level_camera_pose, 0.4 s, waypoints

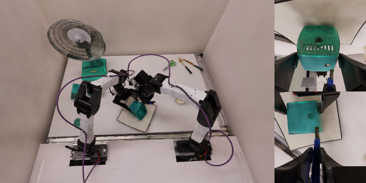R 43 804 456, -30 92 24, 61 -1 80, 13. L -32 880 473, 35 90 -25, 57 0 83, 77. Camera 964, 0 84 55, 100 0 0
R511701364470592524561499580013 L492720368535590475557500583077

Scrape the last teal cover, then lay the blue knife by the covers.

R504701354467592520549499587000 L492720368535590475557501582055
